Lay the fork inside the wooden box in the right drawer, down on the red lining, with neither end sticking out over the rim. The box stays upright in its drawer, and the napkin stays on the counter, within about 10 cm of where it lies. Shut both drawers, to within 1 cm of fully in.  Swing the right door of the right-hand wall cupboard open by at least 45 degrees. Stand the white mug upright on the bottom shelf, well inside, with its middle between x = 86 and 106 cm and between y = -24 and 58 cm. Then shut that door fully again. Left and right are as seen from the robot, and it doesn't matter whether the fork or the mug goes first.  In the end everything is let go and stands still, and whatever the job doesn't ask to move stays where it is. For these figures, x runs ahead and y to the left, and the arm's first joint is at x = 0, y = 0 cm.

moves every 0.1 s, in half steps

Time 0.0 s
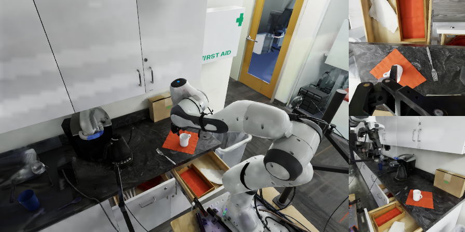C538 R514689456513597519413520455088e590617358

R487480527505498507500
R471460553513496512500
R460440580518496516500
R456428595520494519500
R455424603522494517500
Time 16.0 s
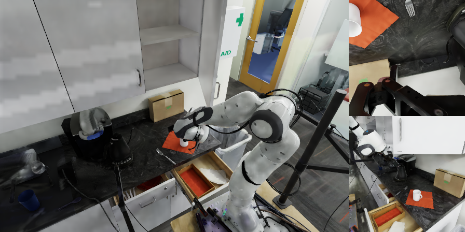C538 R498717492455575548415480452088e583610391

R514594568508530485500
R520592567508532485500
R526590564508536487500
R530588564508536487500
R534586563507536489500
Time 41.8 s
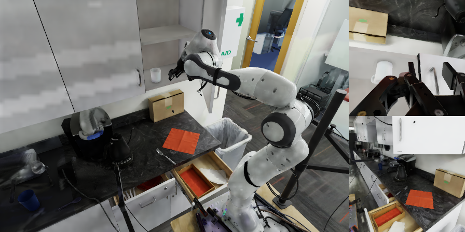C538 R497631502458579544428500431040e597612383

R570504390500498500460
R568506392500498500465
R568508396500498500475
R567508398502498500484
R567508400502500502494
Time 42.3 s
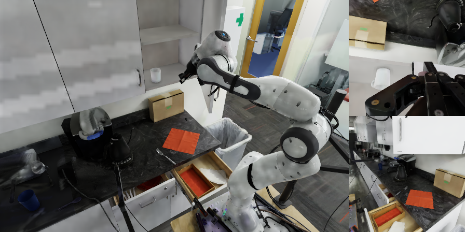C538 R508628486458580543428500430000e609617371

R567510400
R573510404
R578510409504498502500
R581508416
R587510430504494502500
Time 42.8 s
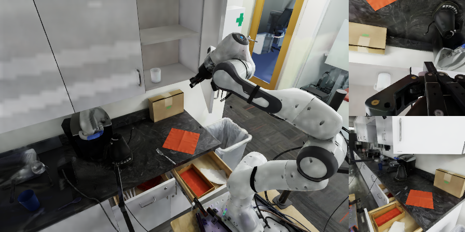C538 R521626472457579544428499431000e619626360

R594510445506492503500
R596510458506490503500
R599512480507488505500
R601512499507486505500
R599514511507486505500
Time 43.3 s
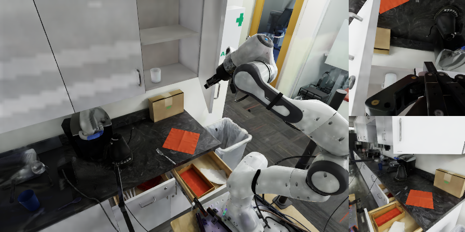C538 R539624467454577545429498430000e627635353

R594514520507486505500
R589514527507486505500
R585514531507486505500
R580512538509486505500
R577508544509488505500
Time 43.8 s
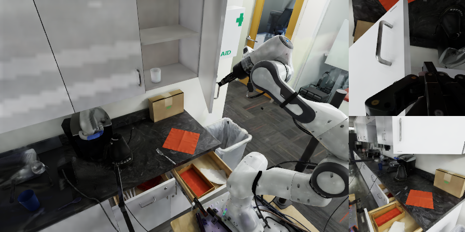C538 R556625474450574546431498428000e633641353

R575504546509488505500
R555502561511488505500
R537502575511486507500
R519500587511486507500
R496502598511486507500e510472562
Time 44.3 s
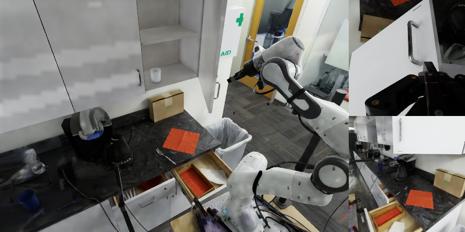C538 R568625485446570547433498426000e635641356

R476500606511488507500
R464502610511488505500
R461500602509488505500
R462500592509488505500
R446498564508490503500
